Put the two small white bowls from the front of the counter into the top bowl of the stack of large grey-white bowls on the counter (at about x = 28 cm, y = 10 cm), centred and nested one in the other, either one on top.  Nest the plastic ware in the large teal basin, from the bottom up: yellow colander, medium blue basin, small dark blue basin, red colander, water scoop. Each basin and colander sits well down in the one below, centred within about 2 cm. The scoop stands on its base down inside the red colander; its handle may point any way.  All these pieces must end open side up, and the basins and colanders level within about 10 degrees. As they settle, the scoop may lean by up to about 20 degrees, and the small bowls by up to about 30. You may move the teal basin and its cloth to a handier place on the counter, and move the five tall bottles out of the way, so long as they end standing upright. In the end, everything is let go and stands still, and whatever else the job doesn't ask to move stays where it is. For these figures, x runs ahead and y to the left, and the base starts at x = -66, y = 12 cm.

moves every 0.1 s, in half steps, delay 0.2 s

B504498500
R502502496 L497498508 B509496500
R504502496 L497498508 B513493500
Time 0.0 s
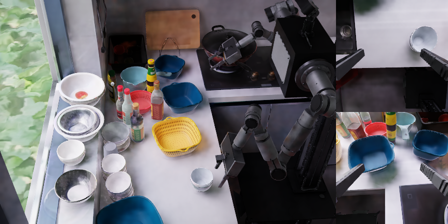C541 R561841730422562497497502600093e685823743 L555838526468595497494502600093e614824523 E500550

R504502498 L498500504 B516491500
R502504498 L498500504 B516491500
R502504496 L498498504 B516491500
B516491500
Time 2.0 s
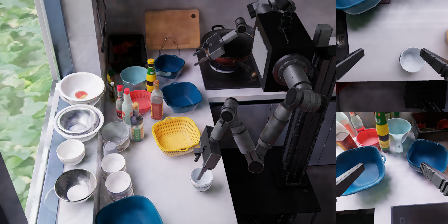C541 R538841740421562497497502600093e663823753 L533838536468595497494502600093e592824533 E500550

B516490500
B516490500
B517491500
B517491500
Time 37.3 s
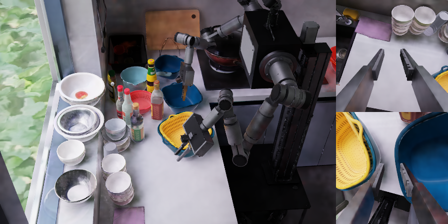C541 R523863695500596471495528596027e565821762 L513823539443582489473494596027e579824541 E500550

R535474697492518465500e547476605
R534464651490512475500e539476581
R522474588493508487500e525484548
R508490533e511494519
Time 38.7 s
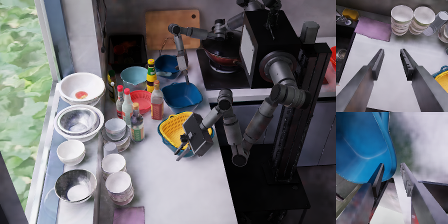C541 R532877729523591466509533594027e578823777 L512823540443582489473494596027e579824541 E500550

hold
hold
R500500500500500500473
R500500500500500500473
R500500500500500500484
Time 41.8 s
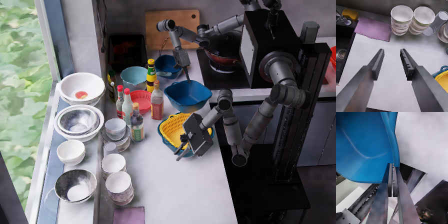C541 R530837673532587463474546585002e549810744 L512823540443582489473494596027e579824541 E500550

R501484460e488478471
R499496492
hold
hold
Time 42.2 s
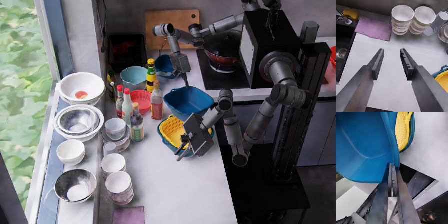C541 R529833663531589465471544585002e544805732 L513823539443582489473494596027e579824541 E500550

hold
R497534484502502498499e509510489
R493618453508510497499e532534468
R500682444516512497499e551550453
R510654467516506499499e545540461
R509564489506500500499e519516483
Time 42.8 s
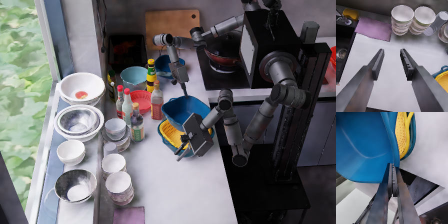C541 R528860656530591470477537590002e548809729 L513823539443582489473494596027e579824541 E500550

R500510498
hold
hold
hold
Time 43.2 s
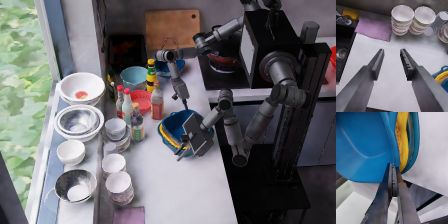C541 R529865655531591472477536590002e552813726 L513823539443582489473494596027e579824541 E500550

R500488504500500500526
R499476508500500500526
R499474508500500500517
R497474510
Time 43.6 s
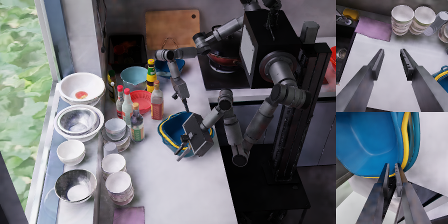C541 R529862655530591471476536590025e551812726 L513823539443582489473494596027e579824541 E500550

R497474510
R497474510
R497474510
R500486506e505500488
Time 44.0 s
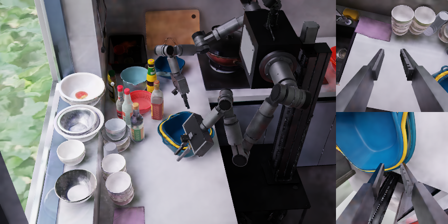C541 R528856657531591471476536590027e550811726 L513823539443582489473494596027e579824541 E500550

Re507504488
hold
hold
hold
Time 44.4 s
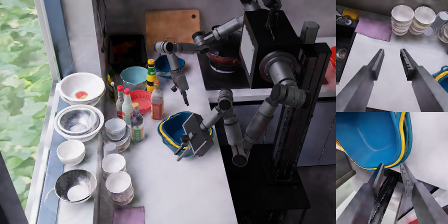C541 R528855658530591471477536590027e550811727 L513823539443582489473494596027e579824541 E500550

R490506523504498502500e497500512
R464524592515494511500e491502545
R440538676529488520500e490504588
R433538742539482521500e494502620
R447524779547480517500e501496636
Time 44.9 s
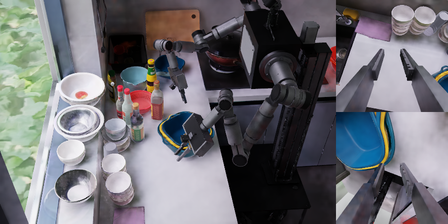C541 R520860685523597487466520592027e550811740 L513823539443582489473494596027e579824541 E500550

R470506787549482511500e513492637
R494490762546484503500e522488626
R512480705538488499500e523484598
R514484623522494497500e516488559
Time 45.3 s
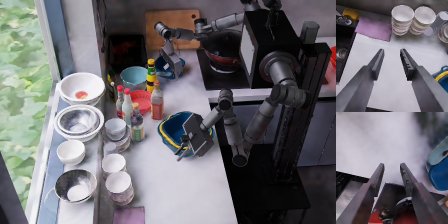C541 R515861742515596524453486587027e551810763 L513823539443582489473494596027e579824541 E500550

R505494546508500499500e507494522
R501498508
hold
hold
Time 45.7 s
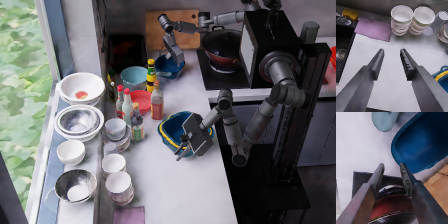C541 R516859754516594531451480585027e555810772 L512823540443582489473494596027e579824541 E500550

hold
R498524504500498502500e512510503
R495578516502490506500e538532508
R496612528503486508500e559546514
R502590526504488506500e549536511
R503538512502494502500e524516506
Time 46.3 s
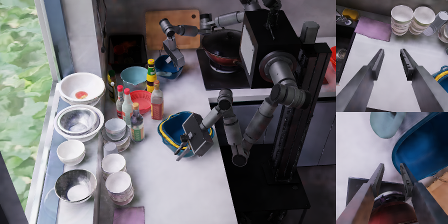C541 R516875756509594533446477581027e560813773 L512823540443582489473494596027e579824541 E500550

R502506502
hold
hold
hold
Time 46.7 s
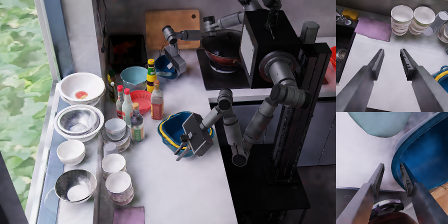C541 R516879758509594534445476580027e564816774 L512823540443582489473494596027e579824541 E500550

R500500500500500502473
R500500500500500500473
R500500500500500500484
hold
hold
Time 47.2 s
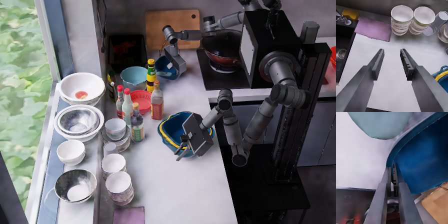C541 R515878758507594534445475580002e564816774 L512823540443582489473494596027e579824541 E500550

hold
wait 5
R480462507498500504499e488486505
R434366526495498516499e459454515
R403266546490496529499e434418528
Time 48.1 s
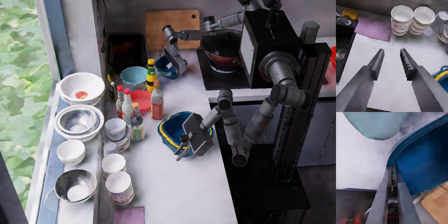C541 R515876758507594533445476580002e561813775 L512823540443582489473494596027e579824541 E500550

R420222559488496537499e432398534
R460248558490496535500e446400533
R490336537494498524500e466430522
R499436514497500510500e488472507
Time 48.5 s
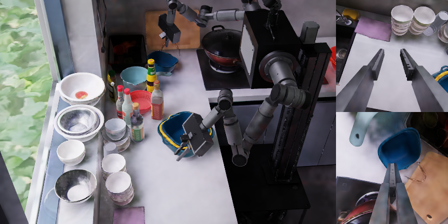C541 R499819770481595525449468580000e551798780 L512823540443582489473494596027e579824541 E500550

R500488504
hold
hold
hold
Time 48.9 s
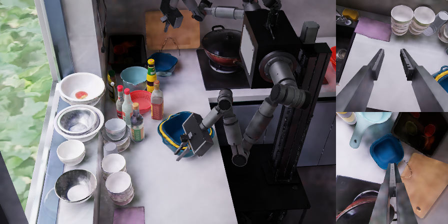C541 R499814771478594524449468580000e548793782 L512823540443582489473494596027e579824541 E500550

R500500500500500500530
R500500500500500500530
R500500500500500500522
R500500500500500500509
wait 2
